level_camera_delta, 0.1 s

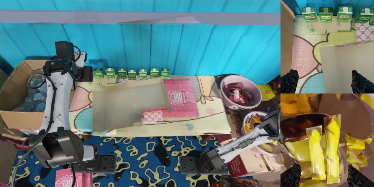R 699 786 302, -1 100 0, 96 1 -28, 56. L -253 590 487, 0 82 57, 100 0 -1, 64. Camera 854, 1 83 55, 100 -1 0

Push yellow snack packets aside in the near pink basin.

R500512502500497500499 L500500500500500500499
